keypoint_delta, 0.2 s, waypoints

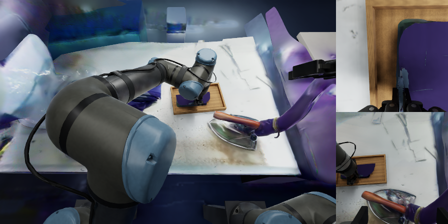R 359 333 284, -1 87 50, 100 1 1, 88. L 140 733 450, 0 100 -1, -8 1 100, 8. Camera 771, -1 88 47, 100 1 0

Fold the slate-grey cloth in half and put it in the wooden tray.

L501499500498500520501500478
